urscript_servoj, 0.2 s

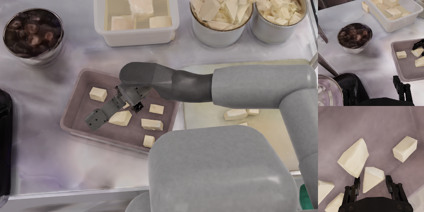R joints 80 -4 -104 -71 2 39 52, 439 144 29, 31 16 -94, 72 60 34, 51. L joints 24 43 -57 -118 -15 58 -71, 360 439 233, 76 -31 -57, -37 -93 1, 72. Camera -32 81 1051, 40 -2 -92, -6 -100 0
servoj([1.3976, -0.0641, -1.8180, -1.2392, 0.0399, 0.6835, 0.9110]) # right
rq_move(74) # right
servoj([0.4128, 0.7467, -0.9967, -2.0557, -0.2614, 1.0171, -1.2319]) # left
rq_move(0) # left

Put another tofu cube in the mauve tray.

servoj([1.3974, -0.0650, -1.8161, -1.2381, 0.0387, 0.6849, 0.9091]) # right
rq_move(46) # right
